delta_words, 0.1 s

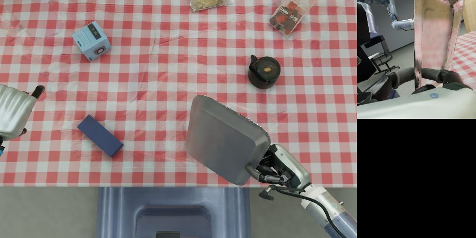R 156 660 40, -100 -4 -2, -4 40 92, 1, tips 8 103 99, -10 111 138, -16 91 88, -32 91 75, -50 89 66. L -340 687 175, 9 98 19, 42 -21 89, 92, tips 14 73 134, 26 151 141, 27 87 81, 43 82 71, 59 85 60. Camera 862, 2 98 22, 100 -2 0

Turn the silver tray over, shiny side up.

R left 2 up 3 away 8 tipaway 6 ccw 4 tipright 5 close 1t500500500i500501500m500500500l500500500 L open 6t500501500i500499500
